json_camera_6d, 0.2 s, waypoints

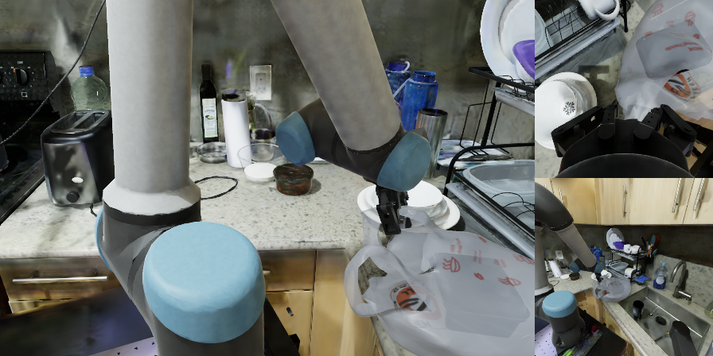R 250 81 745, 41 85 32, -41 49 -77, 14. Camera 511, 0 -90 -44
{"arm": {"position": [0.250, 0.081, 0.745], "rotation": [0.811, -0.184, -0.555, -0.412, 0.494, -0.766], "gripper": 0.014}}

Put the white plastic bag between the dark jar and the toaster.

{"arm": {"position": [0.245, 0.069, 0.739], "rotation": [0.810, -0.186, -0.556, -0.412, 0.494, -0.765], "gripper": 0.000}}
